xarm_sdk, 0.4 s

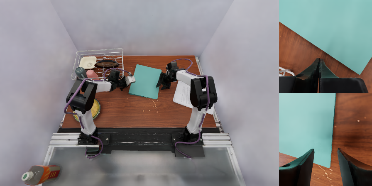R 397 -155 39, 29 37 -88, -15 -89 -43, 45. L 416 104 29, 43 -64 -64, -90 -35 -26, 0. Camera -110 11 854, 48 0 -88, 0 -100 0
right.set_servo_cartesian([396.6, -155.0, 38.9, -154.2, -11.9, -15.5])
right.set_gripper_position(442)
left.set_servo_cartesian([415.5, 103.9, 28.8, -157.5, -46.3, -85.6])
left.set_gripper_position(0)

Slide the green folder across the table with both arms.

right.set_servo_cartesian([395.0, -153.4, 21.9, -155.7, -11.8, -16.2])
left.set_servo_cartesian([414.3, 100.9, 26.0, -156.1, -46.4, -86.6])
